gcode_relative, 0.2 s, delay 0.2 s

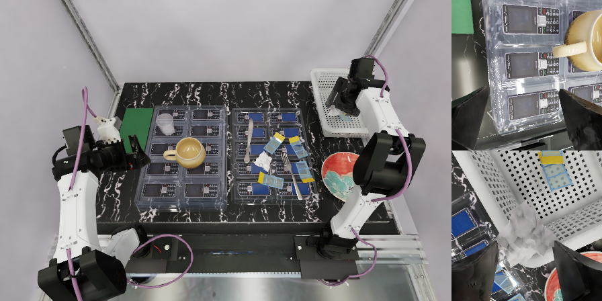R 468 -402 169, 57 -25 -78, -47 -88 -6, 62. L 242 316 180, 65 -27 -71, -4 -95 32, 84. Camera -122 9 856, 51 2 -86, 1 -100 -2

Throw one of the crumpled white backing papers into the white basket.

T1 G91 G1 X18.1 Y-24.3 Z-3.1 A-0.9 B-1.3 C0.3 S57.9
